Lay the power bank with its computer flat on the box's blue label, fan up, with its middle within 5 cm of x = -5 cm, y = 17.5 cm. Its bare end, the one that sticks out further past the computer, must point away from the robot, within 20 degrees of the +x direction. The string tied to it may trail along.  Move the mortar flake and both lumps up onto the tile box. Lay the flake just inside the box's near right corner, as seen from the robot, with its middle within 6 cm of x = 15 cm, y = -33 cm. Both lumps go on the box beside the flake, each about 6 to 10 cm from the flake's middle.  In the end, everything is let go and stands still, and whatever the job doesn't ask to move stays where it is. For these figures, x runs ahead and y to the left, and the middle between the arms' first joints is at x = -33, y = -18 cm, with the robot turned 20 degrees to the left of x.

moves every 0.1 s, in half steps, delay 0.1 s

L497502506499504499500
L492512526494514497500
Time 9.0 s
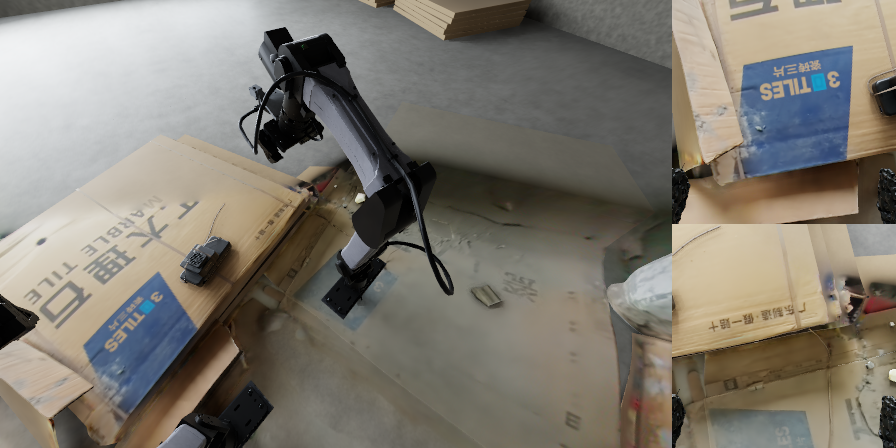C556 R469596367466588533566497575094 L378595261463588531563499578094

L485526554486528495500
L479540590479546494500
L480554621473562494500
L490572640467574494500
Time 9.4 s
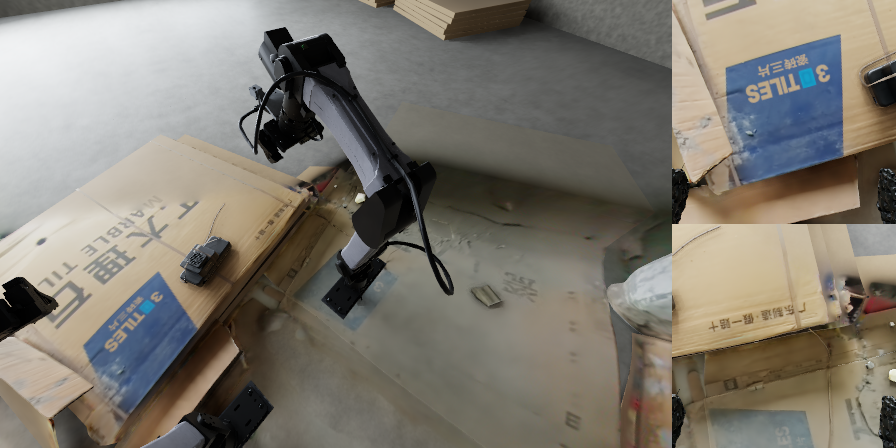C556 R469596367466588533566497575094 L376602274475592529576500565094

L506588655464584494500
L526604663463592496500
L548618662462596497500
L568626653463596498500
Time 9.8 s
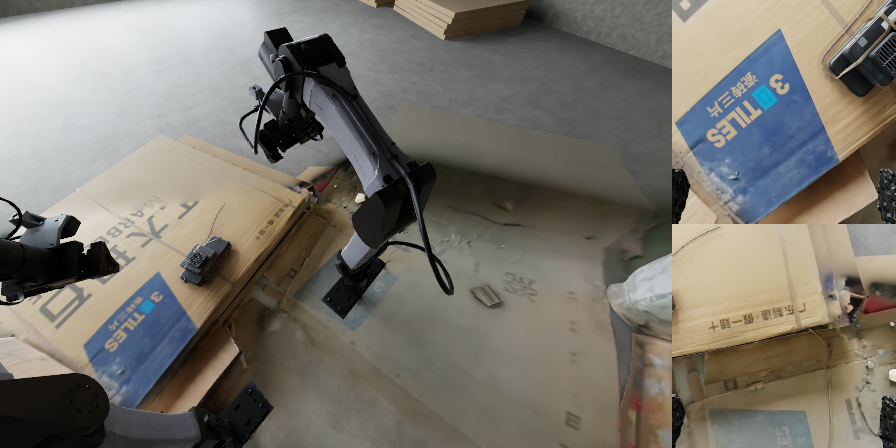C556 R469596367466588533566497575094 L380621302492598518597503525094

L581626639466592498500
L585622617469586498500
L578608592473574500500
L565586563480560501500
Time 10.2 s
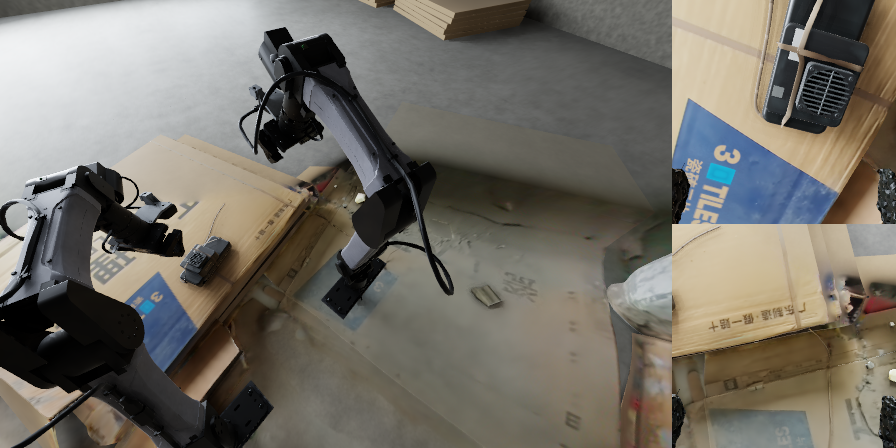C556 R469596367466588533566497575094 L395642324501600503598499480094

L542556537486542501500
L519524515493526502500
L502506507496514502500
L497502500496510502500
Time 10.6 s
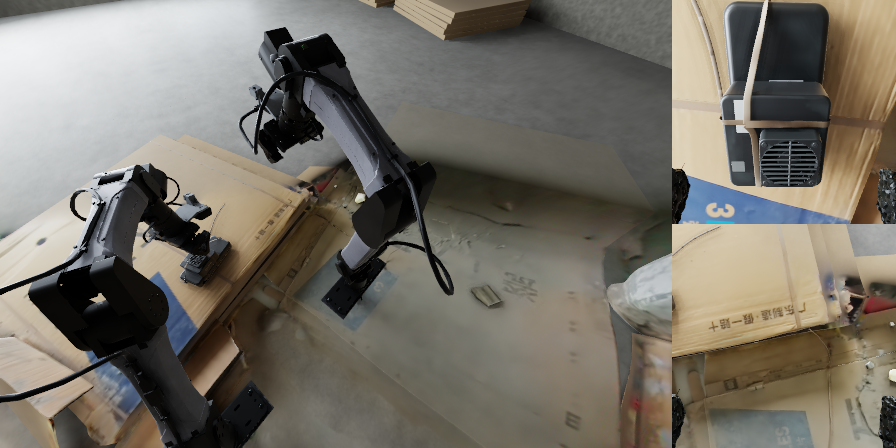C556 R469596367466588533566497575094 L400649329501600498594498465094

L497502497496508502500
L500508494494506500500
L501510493493506499500
L501510493493504499500
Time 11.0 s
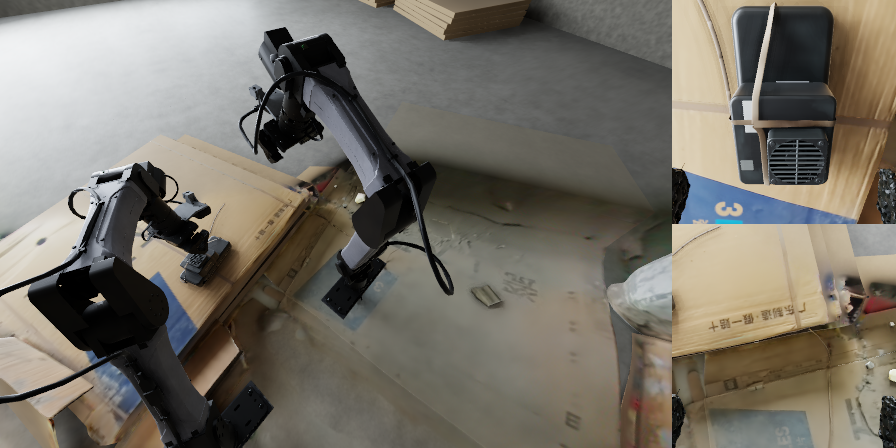C556 R469596367466588533566497575094 L400648330500600499593500463094

L503508491494504497500
L504502490
L504498490
L503498491
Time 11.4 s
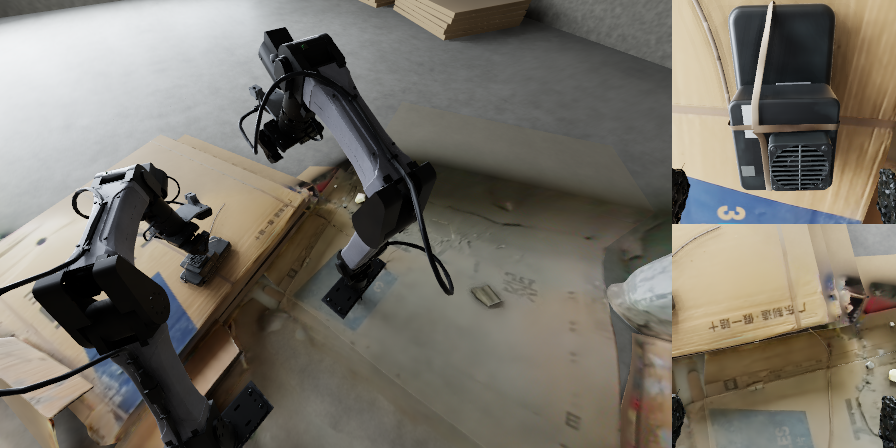C556 R469596367466588533566497575094 L400649329500600498592499461094

L503498494
L501498496
hold
hold
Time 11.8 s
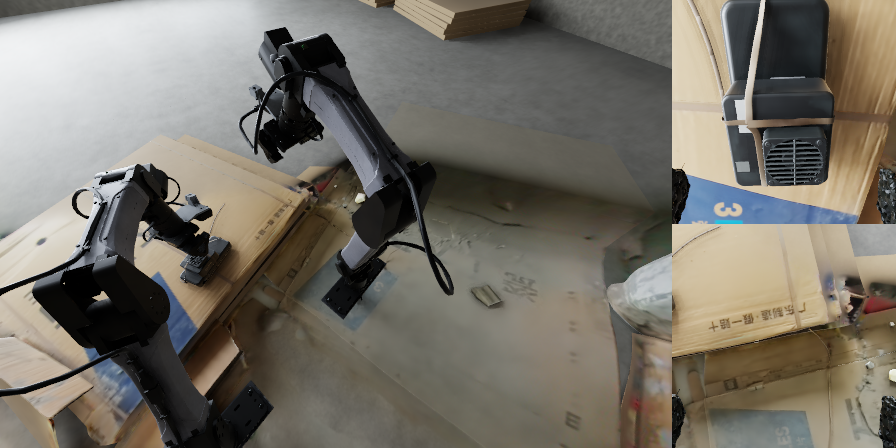C556 R469596367466588533566497575094 L400649328501600496592498461094

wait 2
L497520500501494501500
L496542499501490501500
L493568499501488501500
L492568509506488503500
L489550520512490505500
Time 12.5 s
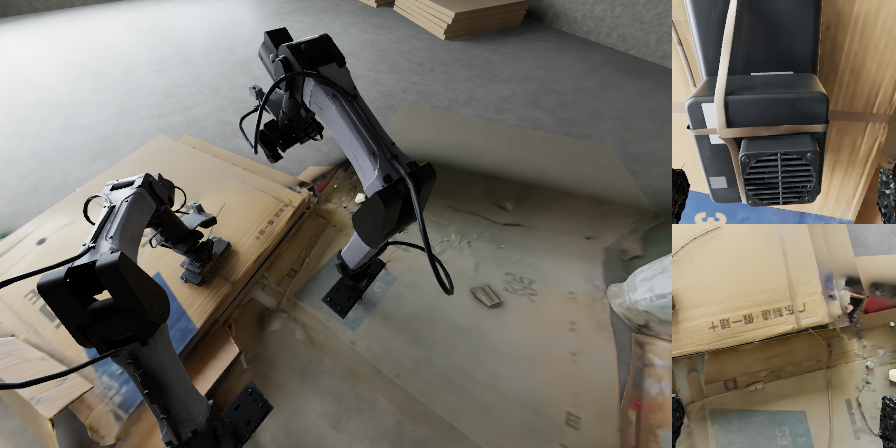C556 R469596367466588533566497575094 L401658325503600491593494463094

L488542524513492507500
L489540520512492505500
L491540519510492504500
L491536516510494504500
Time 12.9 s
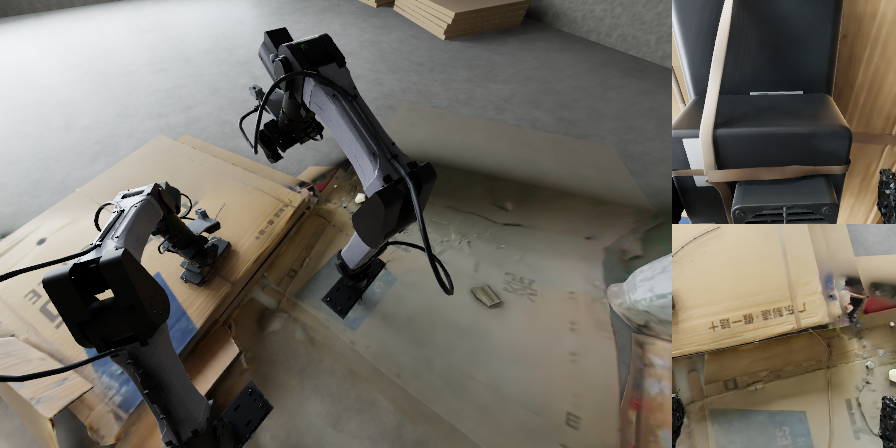C556 R469596367466588533566497575094 L401664326502600493593496464094

L491532516510494504500
L492532512507494504500
L491528513507494504500
L492528512506494503500
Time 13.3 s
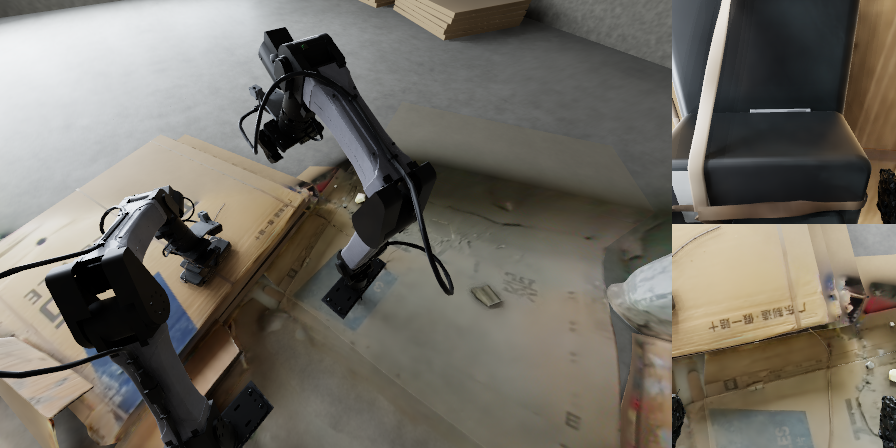C556 R469596367466588533566497575094 L401667327501600495593497464094

L493532510506494503500
L495530509504494501500
L495528506504494501500
L495522506504494501500
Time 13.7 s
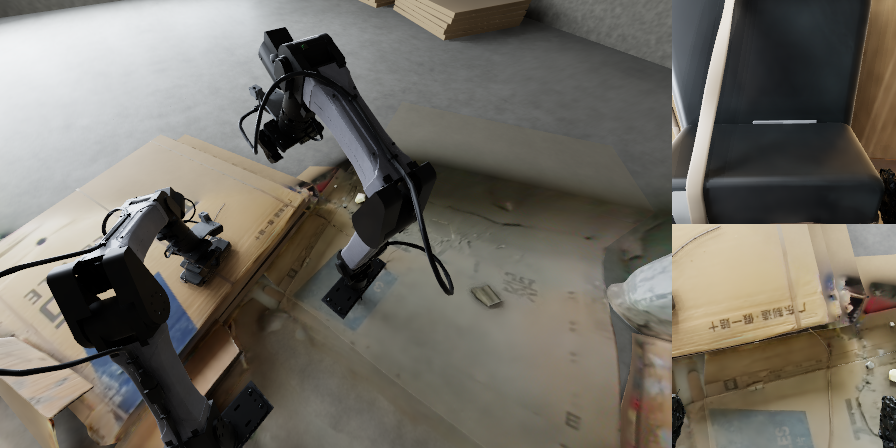C556 R469596367466588533566497575094 L400668327501600495593497464094

L495520506504494501500
L495518506504494501500
L495516506504494501500
L494512503
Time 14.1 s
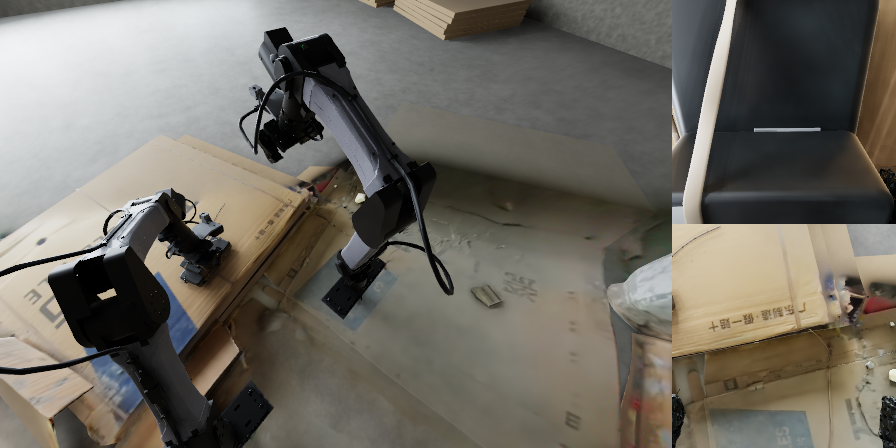C556 R469596367466588533566497575094 L400670328501600496593498465094

L494508503
L494504503
hold
hold
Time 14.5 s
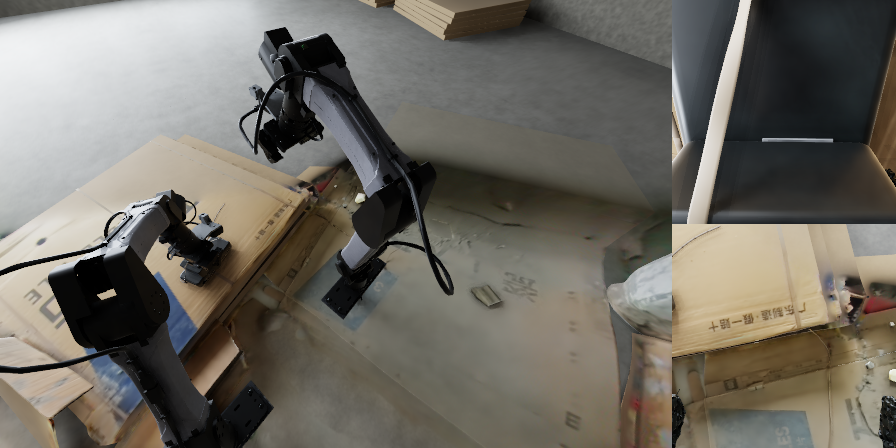C556 R469596367466588533566497575094 L399671328500600498594499466094

hold
hold
L501500499497500500460
L501500499497500500460
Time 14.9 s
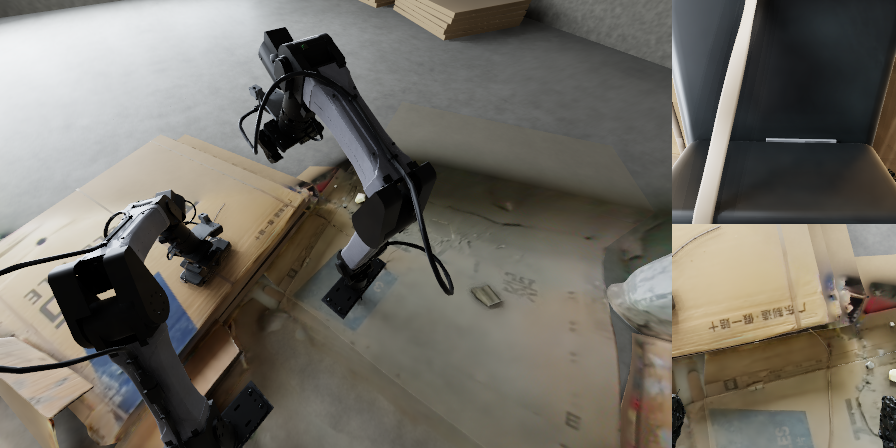C556 R469596367466588533566497575094 L399671328500600498594499466075

L501500499497500500460
L504500498499500499460
L504500498499500499460
hold
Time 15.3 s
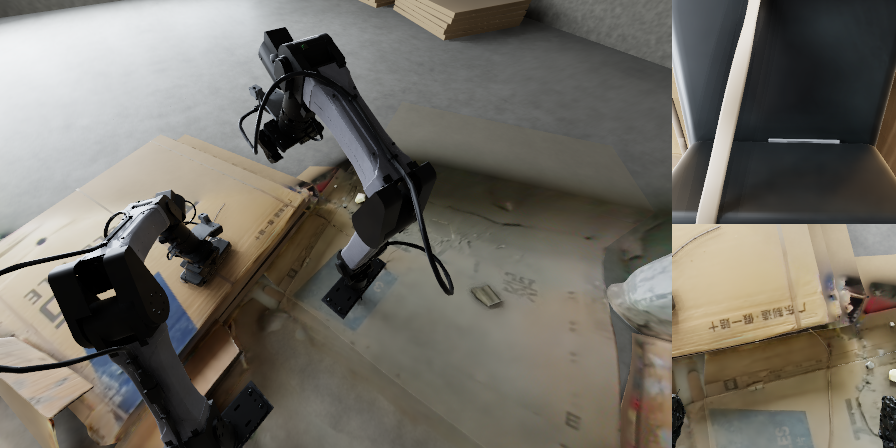C556 R469596367466588533566497575094 L399671328500600498594499466075

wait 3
L503490497
L501478499
L501474499
L503468497
L489452482500490500490
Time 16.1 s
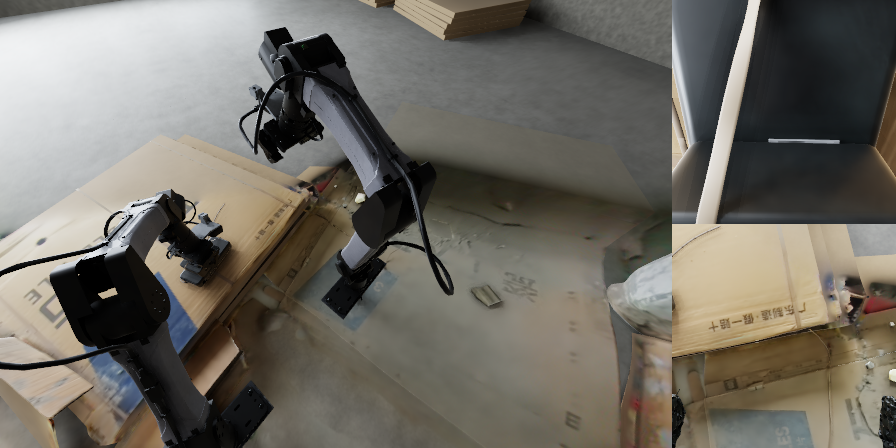C556 R469596367466588533566497575094 L399671328500600497594498466075

L478434465500482500490
L463434443501470501490
L446436426503462503490
L437436415504456504490
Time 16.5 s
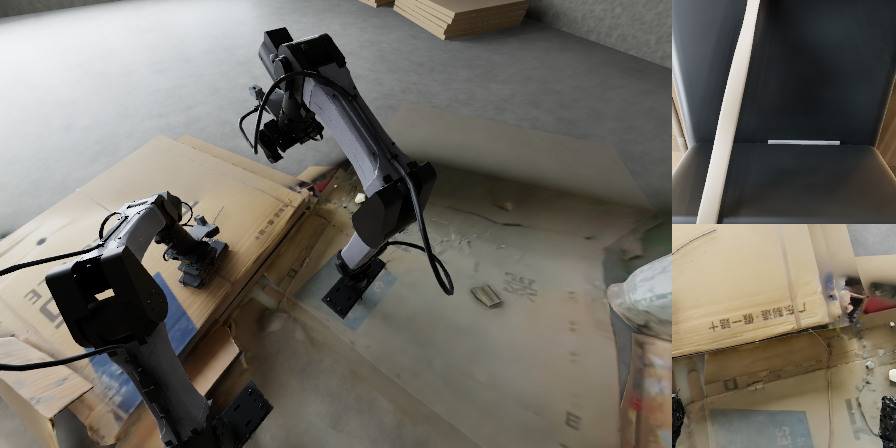C556 R469596367466588533566497575094 L397670323504600494597495476075

L433434413507454507490
L433434422510454510490
L435436426512456511490
L435434437515456514490
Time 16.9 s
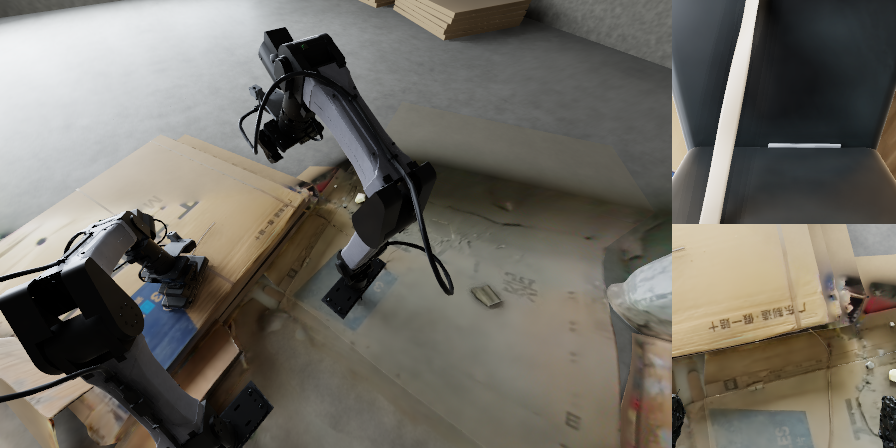C556 R469596367466588533566497575094 L388670308508599490600492501075

L431434442516456515490
L431432442516456518490
L431432444516458518490
L433432443515458519490
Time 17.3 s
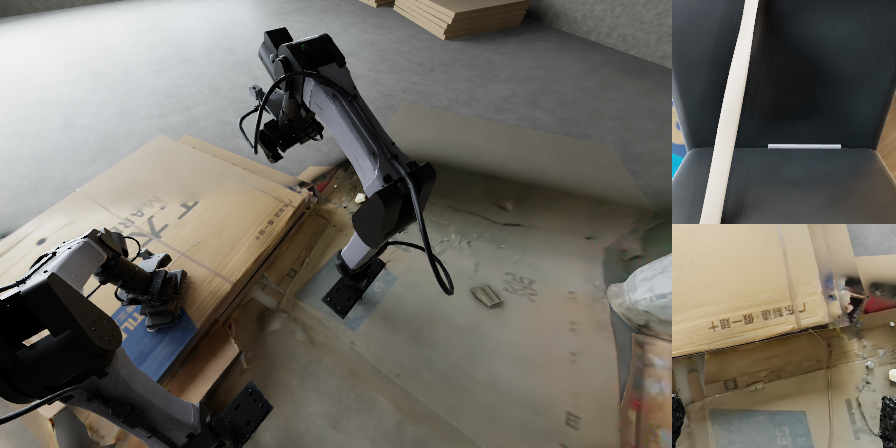C556 R469596367466588533566497575094 L378670294510599490596493528075

L433434443515458519490
L437438447515462519490
L443442455515466519490
L457442473515478519490
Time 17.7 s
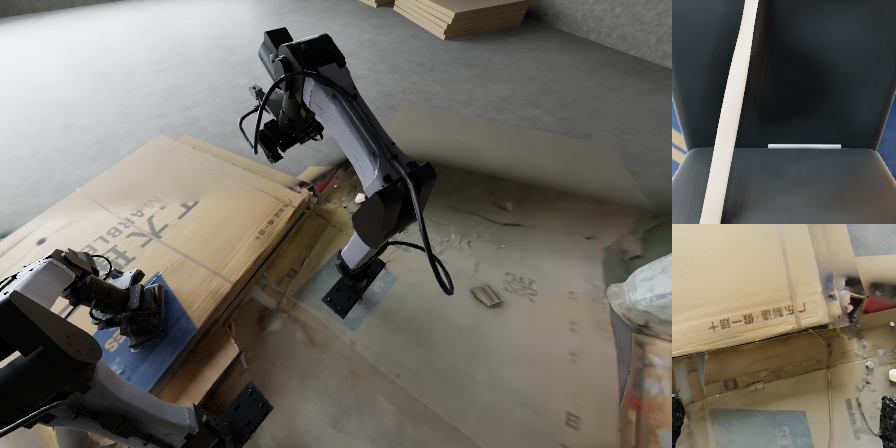C556 R469596367466588533566497575094 L371670285511599491589494545075

L468454490515486519490
L476464499513492518490
L477470501513494518490
L477468501512494517490
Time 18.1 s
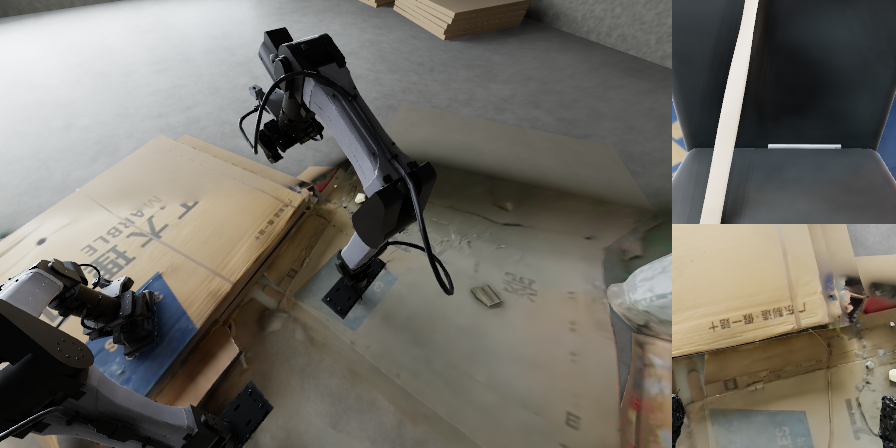C556 R469596367466588533566497575094 L369670283510599493587495550075

L477474501512494517490
L477480501512494517490
L477484501512496517490
L477488501510496515490
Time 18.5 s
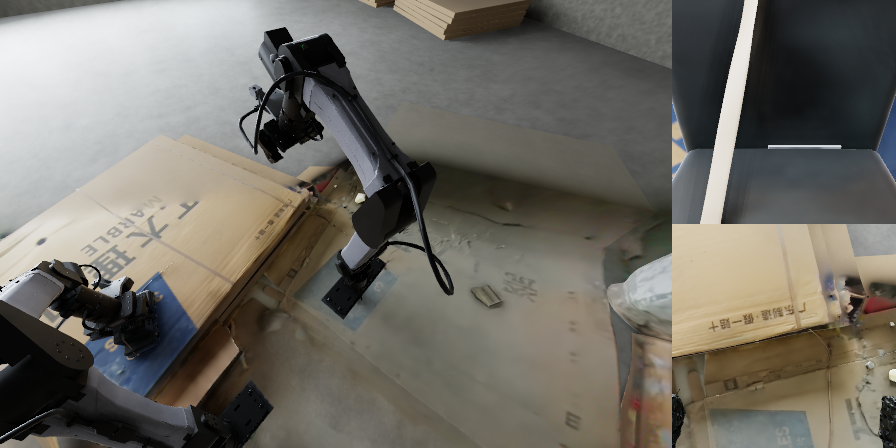C556 R469596367466588533566497575094 L369670283509599494586496550075

L477494501509496514490
L479500499509496514490
L482500499509498511490
L482498499509498511490
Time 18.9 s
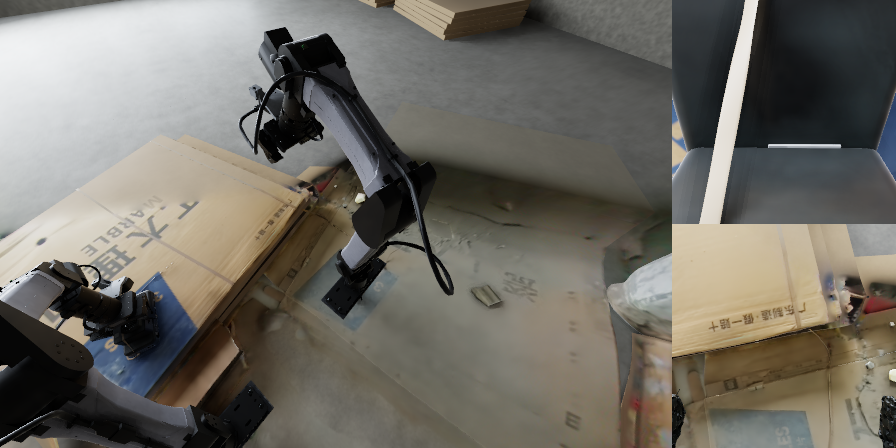C556 R469596367466588533566497575094 L369671283508599494586496551075

L482498499509498511490
L482498499509498511490
L480498498509498511490
L480498498509498511490
L480498498508498512490
L480498498508498512490
L480498498507498510490
L482498499507498510490
L482498499507498510490
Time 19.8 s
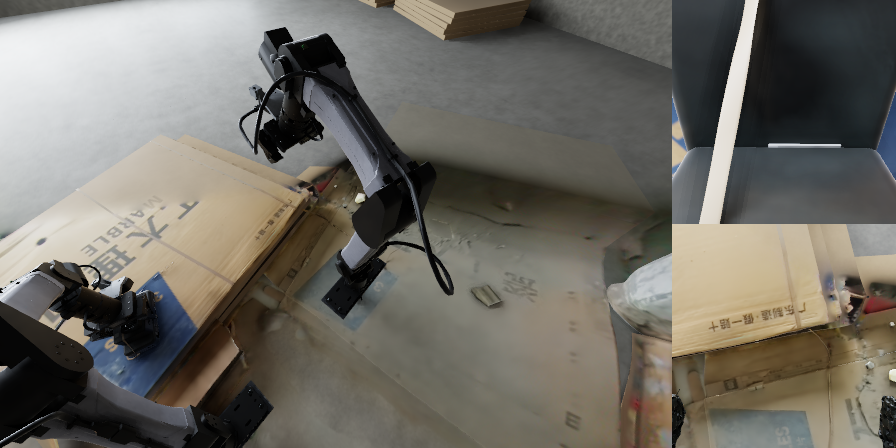C556 R469596367466588533566497575094 L369671283508600495586496551075

L482498499507498510490
L482498499507498510490
L482498499507498510490
L482498499507498510490
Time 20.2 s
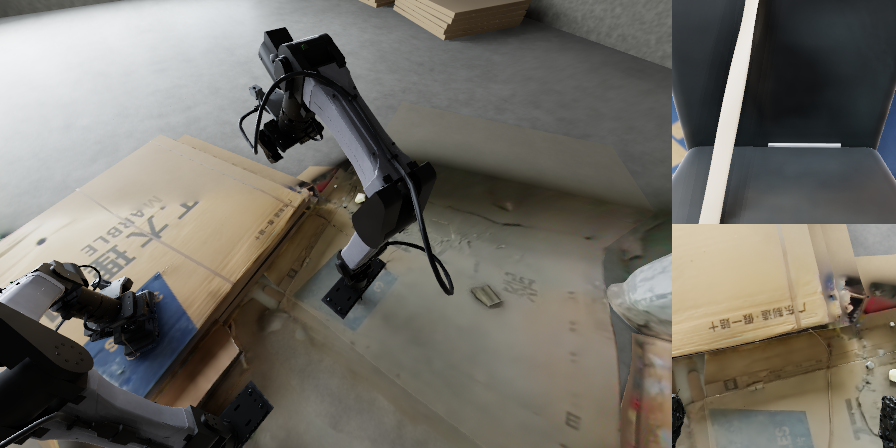C556 R469596367466588533566497575094 L369671283507600495586496551075

L482498499506498508520
L482498499506498508520
L482498499506498508518
L489492503504502507500
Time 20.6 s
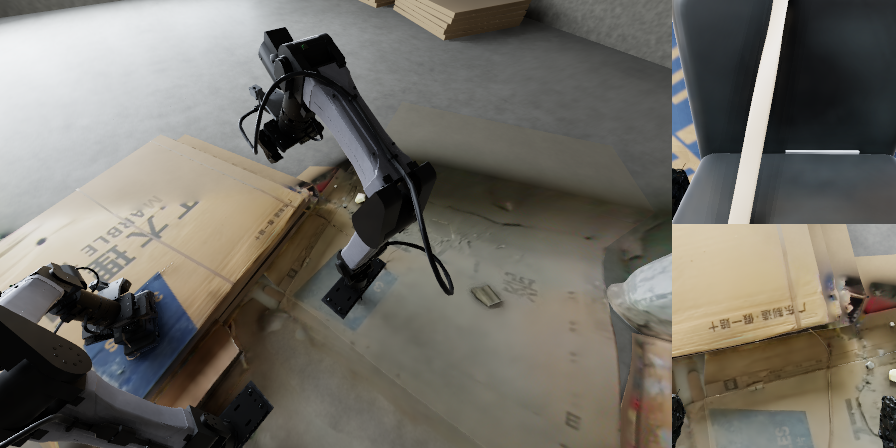C556 R469596367466588533566497575094 L367672282506600497585497553094

L495488509503504506500
L496488507503504506500
L497466506502504504500
L497446506
L496422504503502506500
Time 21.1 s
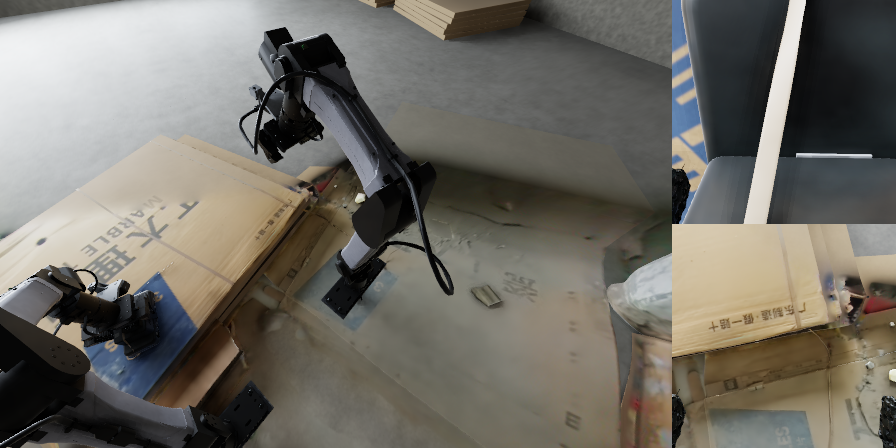C556 R469596367466588533566497575094 L367672282505600497585497553094

L494400503503502506500
L503388494503502506500
L514390485503502503500
L523396472506502503500
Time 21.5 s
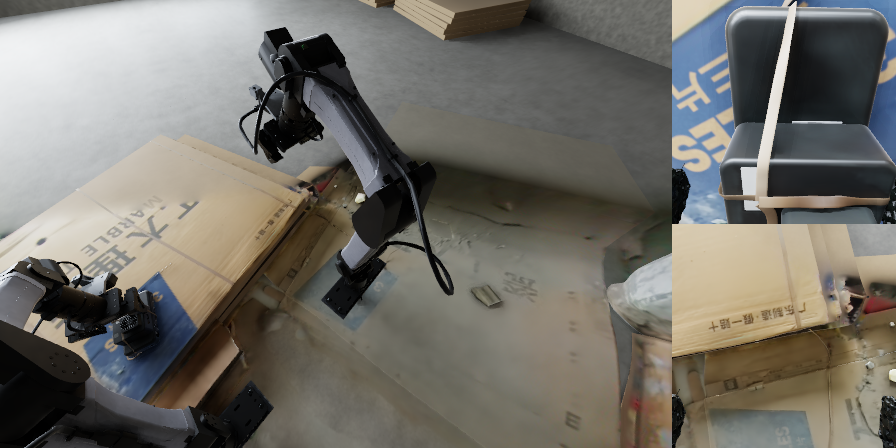C556 R469596367466588533566497575094 L366659283501600501585499553094

L526402464506504503500
L532412456507504501500
L539424452508504500500
L542444455507504496500
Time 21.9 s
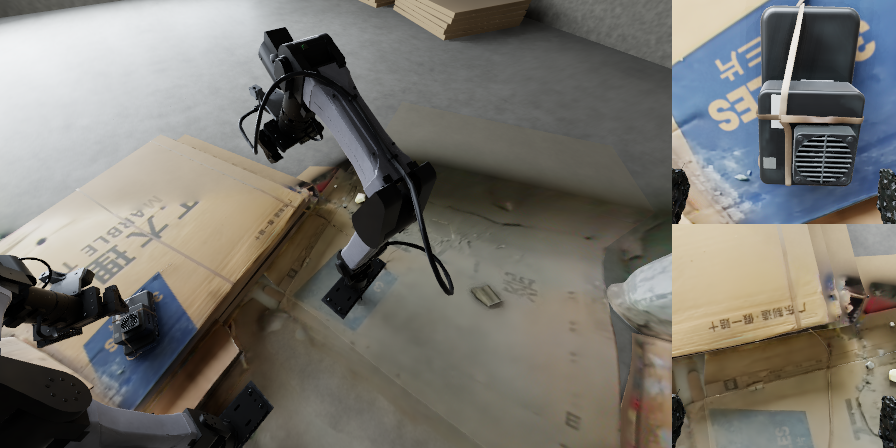C556 R469596367466588533566497575094 L366644279492599507585503553094

L545458460507504493500
L539478476505506488500
L536492487504506487500
L531498496502506486500
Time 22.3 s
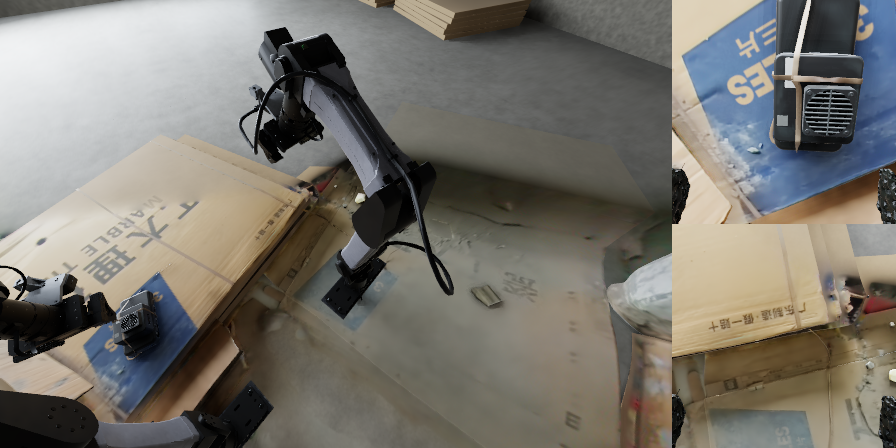C556 R469596367466588533566497575094 L368639274489599509585504553094

L530500498501504487500
L527498498502504489500
L527498498502504489500
L523498499501504490500
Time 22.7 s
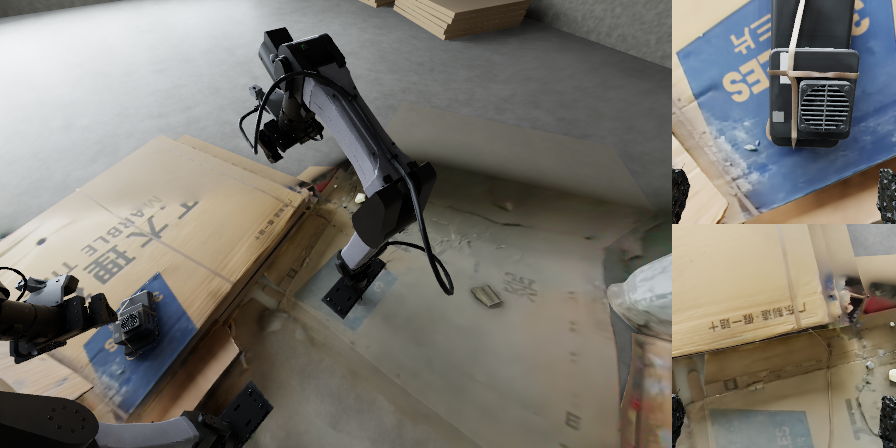C556 R469596367466588533566497575094 L369639274492599509585502552094

L517498499501502493500
L510498498
L503496500
hold
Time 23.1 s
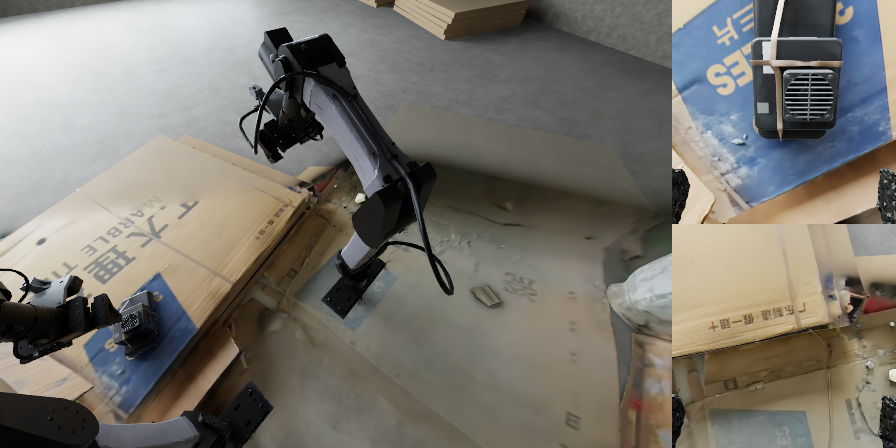C556 R469596367466588533566497575094 L371639274496599510586499552094

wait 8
R502502504
R506504514499506499500
R514510529499512499500
R527516550497518497500
R541522568496526496500
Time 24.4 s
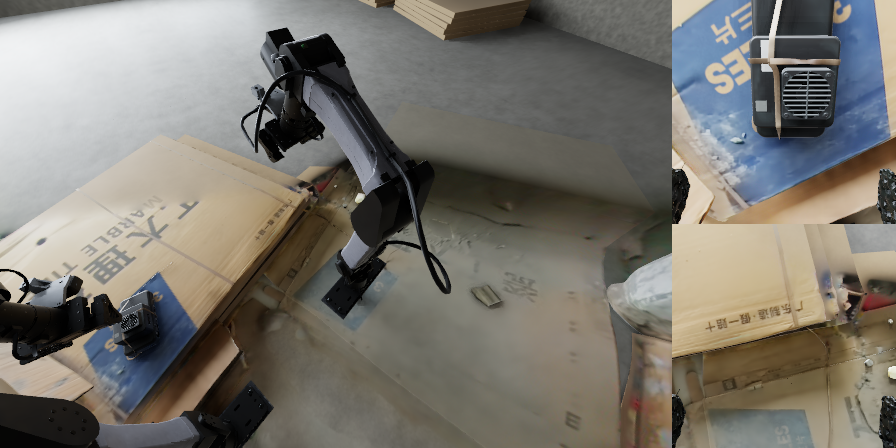C556 R471597370469589534569497572094 L372639273496599510586499552094

R552530582497530494500
R567536592496534493500
R584540600496540493500
R606550604493544493500
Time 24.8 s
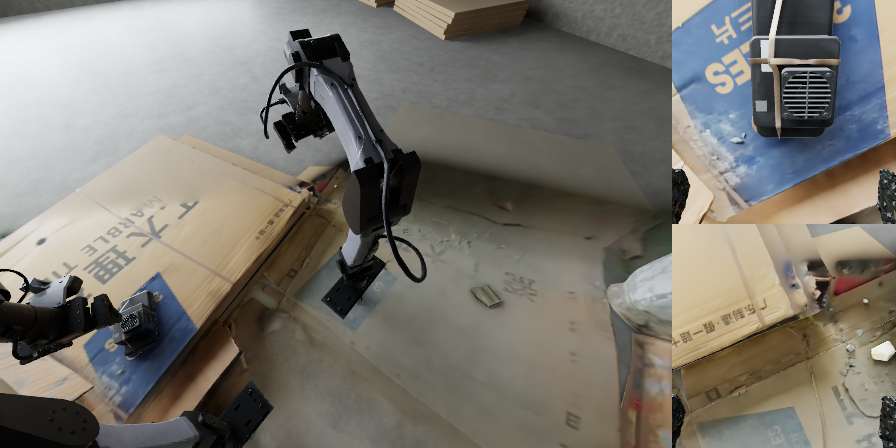C556 R484603386480591535584498553094 L372639273496599510586499552094

R627556604493546493500
R652564598491550492500
R671572586490552490500
R692580569488554492500
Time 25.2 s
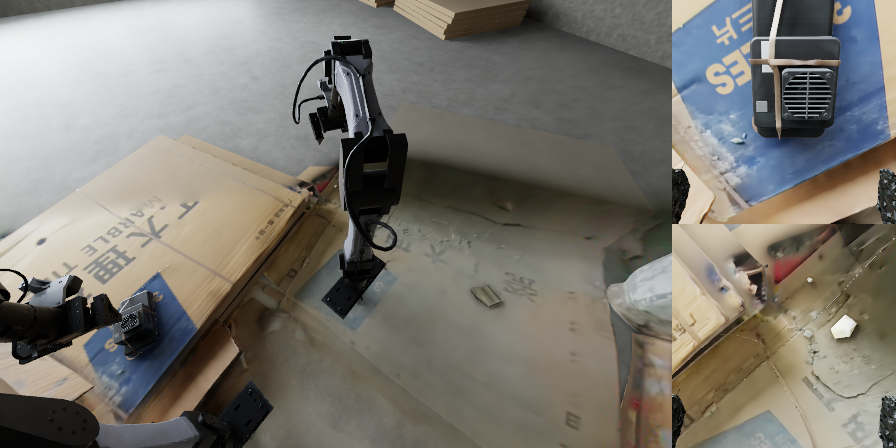C556 R509613402492594534597499525094 L371639274496599510586499552094

R711588549486556492500
R726592524484558493500
R735598497483558495500
R737602466481558496500
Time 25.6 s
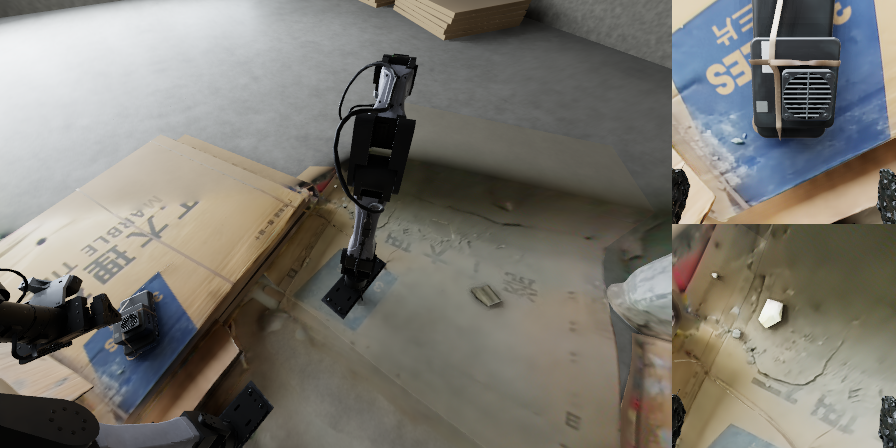C556 R547627405504596527599499488094 L371639274495599510586499552094

R735608435482558499500
R727612405480558501500
R712614378480558504500
R694614356482556505500
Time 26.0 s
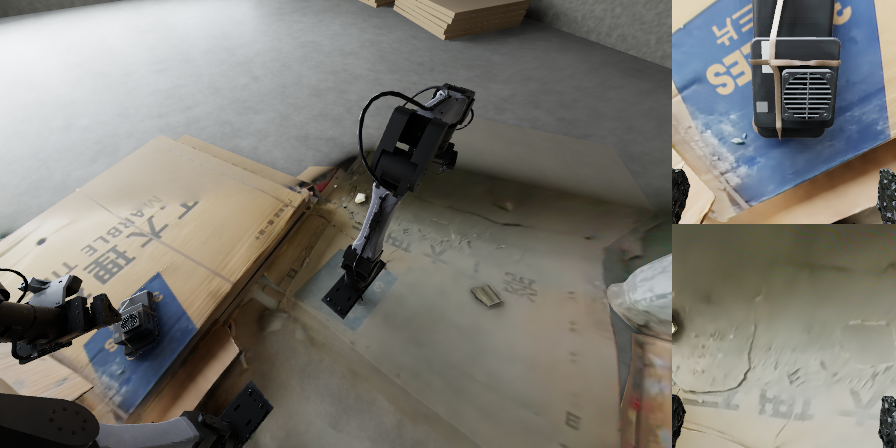C556 R585644390510598516588499453094 L371639274495599510586499552094

R672614335482554508500
R646612322483552509500
R621610315485550510500
R595606313485546510500
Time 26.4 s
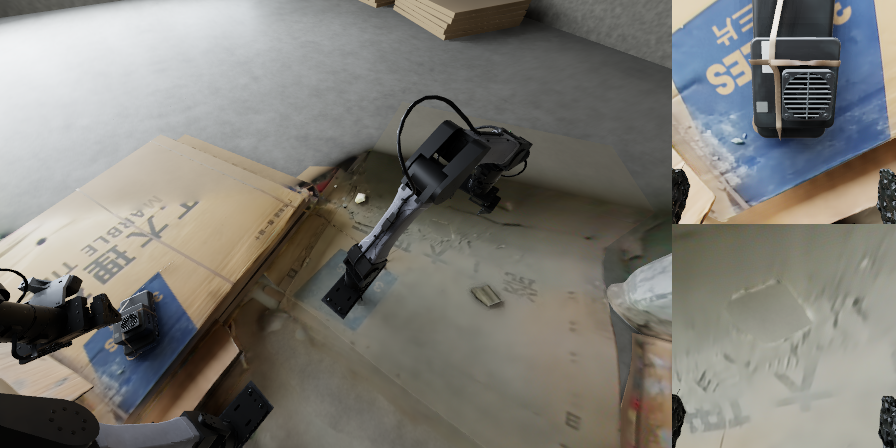C556 R609658365509599509570499429094 L371639274495599510586499552094

R571600315486542512500
R549596324488538513500
R528590335489534515500
R510582354491530516500
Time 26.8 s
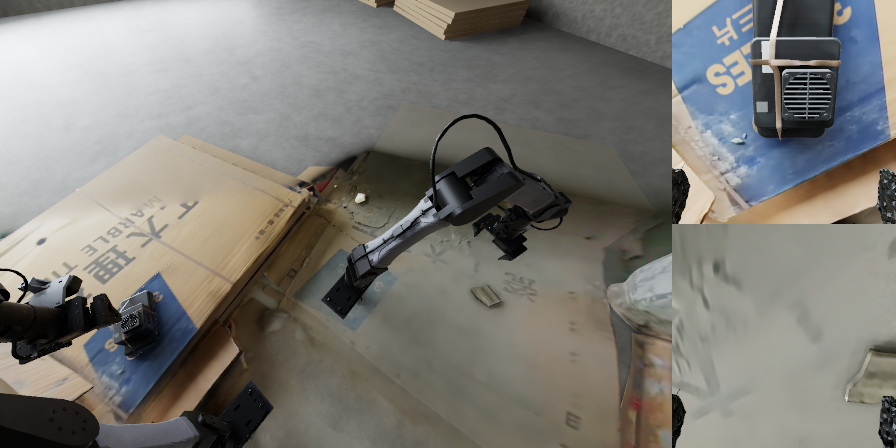C556 R622671336507600503549499413094 L371639274495599510586499552094

R497572374492526514500
R488562399492520514500
R483550424493514513500
R481540450495506512500
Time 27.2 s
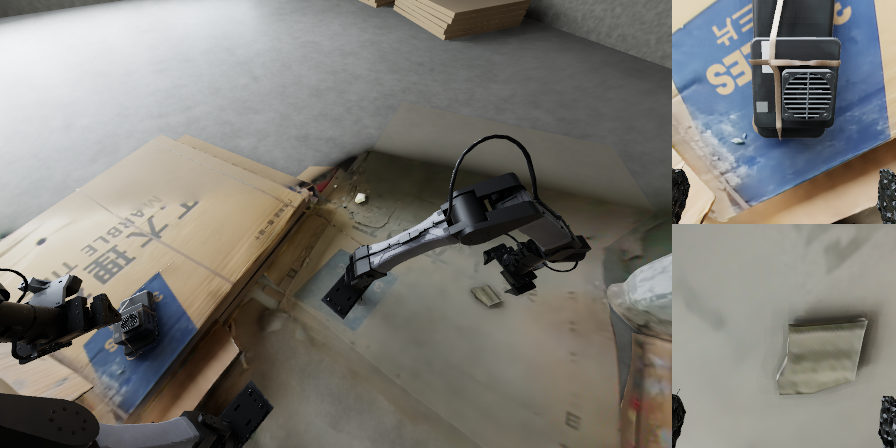C556 R624680317504600501535499406094 L371639274495599510586499552094

R479530472495502512500
R478524485495498512500
R476522491495498512500
R476522491495498512500
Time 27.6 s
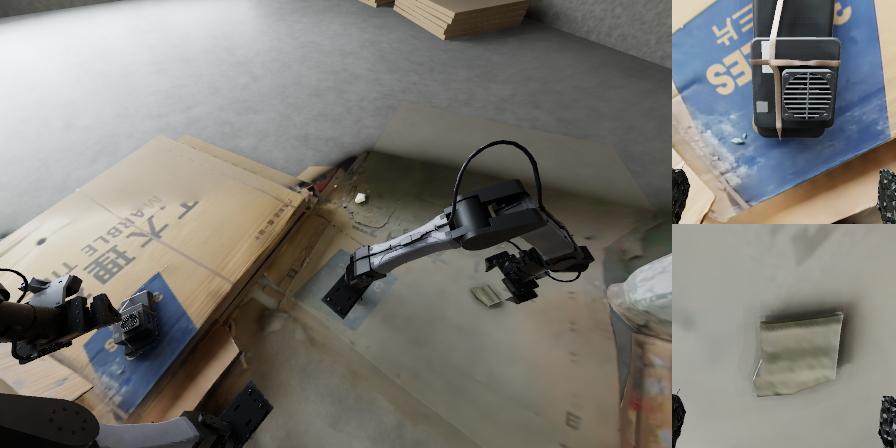C556 R624680316505600501534499406094 L371639274495599510586499552094

R476522491495498512500
R476522491495498512500
R476520494498498511500
R480514495497498509500
R486506498499498507500
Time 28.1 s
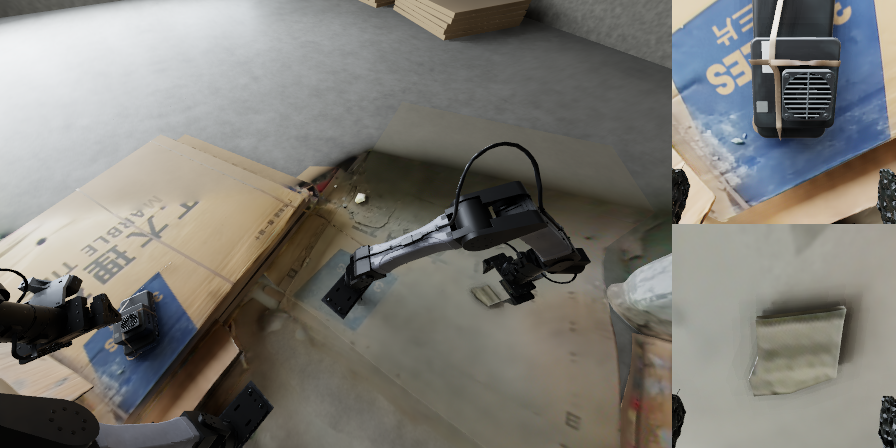C556 R622683315501600499535498406094 L371639274495599510586499552094

R491500497
R493498499
R496498499
R500496500
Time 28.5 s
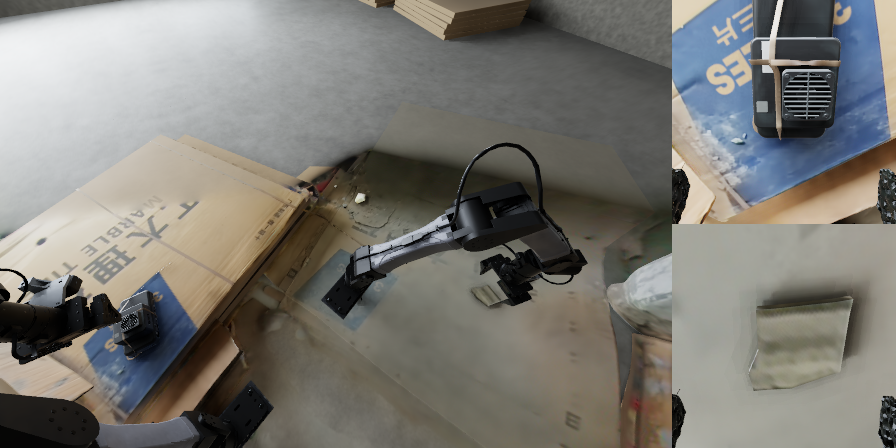C556 R621683315499600499536499407094 L371639274495599510586499552094

R503496500
R503496500
R506496500
R506496500
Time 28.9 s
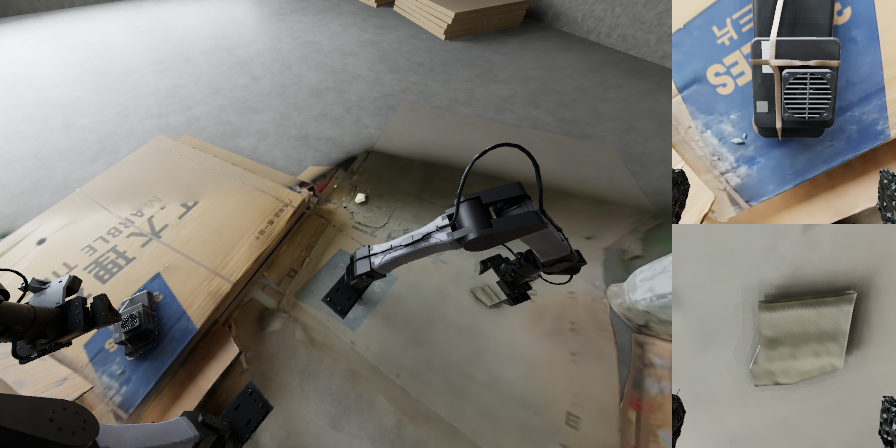C556 R621683315499600499536499407094 L371639274495599510586499552094

R506496500
R506496500
R506496500
R511512494
R514530488
R512546487
R511550488
R515542492
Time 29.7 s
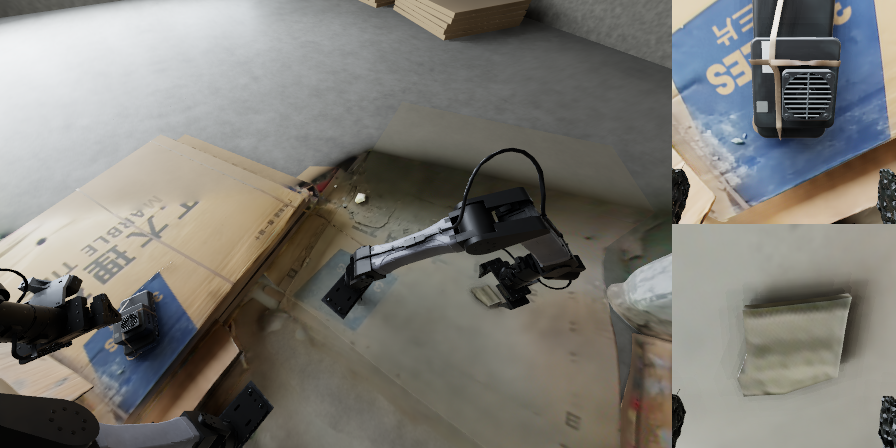C556 R621689312496600499535500406094 L371639274495599510586499552094

R518524498500498492500
R517520499500498492500
R514520499501500493500
R510526501
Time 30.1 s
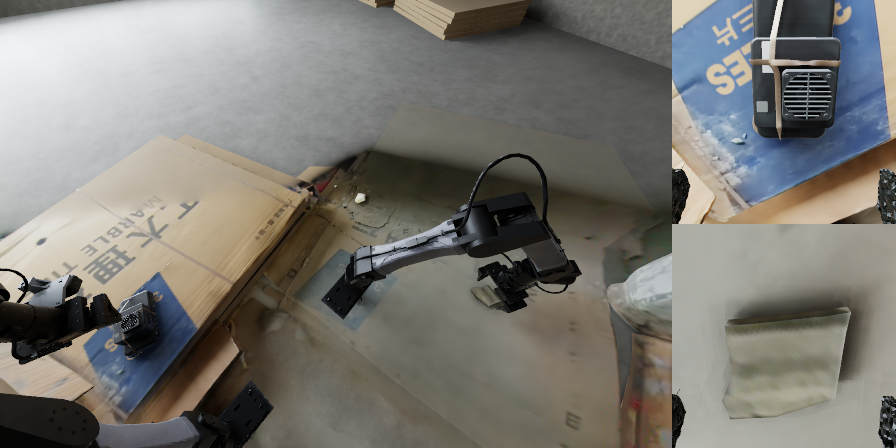C556 R622691312498600499535499406094 L371639274495599510586499552094

R507528501
R506528503
R506528503
R504522501
